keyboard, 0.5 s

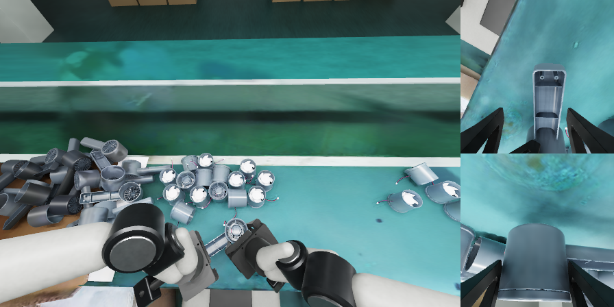R 10 510 45, -38 83 41, -75 -1 -66, 60. L -84 487 -11, 7 100 2, -51 2 86, 56. Camera 581, -3 87 50, 100 3 0

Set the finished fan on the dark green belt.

R> d38 r49 w30 e8 x15 L> a14 r41 s2
